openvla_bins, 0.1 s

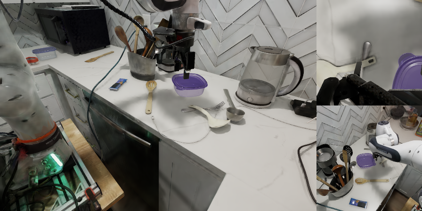R 92 -124 633, -1 85 53, -29 -51 81, 84. Camera 413, 0 -82 -58

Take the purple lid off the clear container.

137 126 134 130 133 131 255
